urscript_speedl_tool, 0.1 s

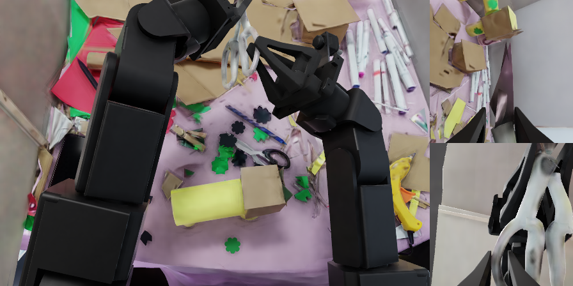R 69 371 284, -80 -45 40, -45 89 10, 15. L 49 396 380, 69 32 65, 42 -91 0, 26. Camera 657, 3 92 38, 100 -3 0

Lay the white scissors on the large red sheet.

speedl(in_tool([-0.001, -0.004, 0.001, 0.00, 0.00, 0.00]), a=5) # right
rq_move(189) # right
speedl(in_tool([0.001, 0.004, -0.001, 0.00, 0.00, 0.00]), a=5) # left
rq_move(201) # left
